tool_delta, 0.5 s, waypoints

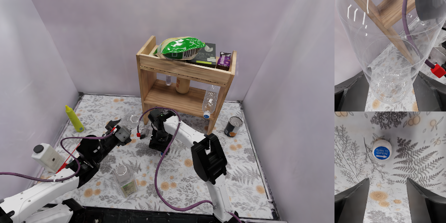R 17 804 444, -13 99 1, 18 1 98, 52. L -163 615 452, 55 -2 83, 69 57 -44, 54. Camera 866, 2 75 66, 100 -3 0

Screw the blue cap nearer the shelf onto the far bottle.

R503496498501501498501 L514500497496500506460
